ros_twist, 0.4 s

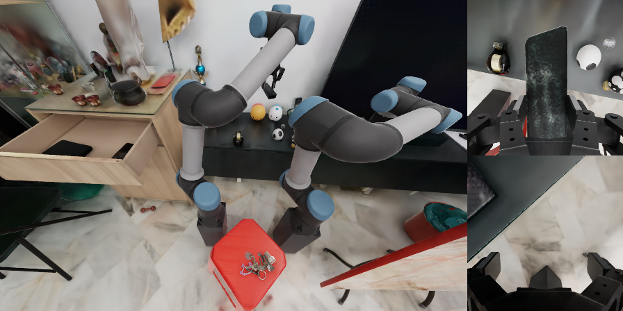R 333 -531 755, 2 -1 -100, -66 -75 -1, 85. L 495 -10 939, -6 0 -100, 21 -98 -1, 39. Camera -328 115 1277, 68 4 -73, 8 -100 1

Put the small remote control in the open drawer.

right_twist: {linear: {x: 0.000, y: 0.000, z: 0.000}, angular: {x: 0.00, y: 0.00, z: 0.00}}
right_gripper: {position: 0.085}
left_twist: {linear: {x: -0.187, y: 0.200, z: 0.118}, angular: {x: 0.01, y: 0.01, z: 0.37}}
left_gripper: {position: 0.000}
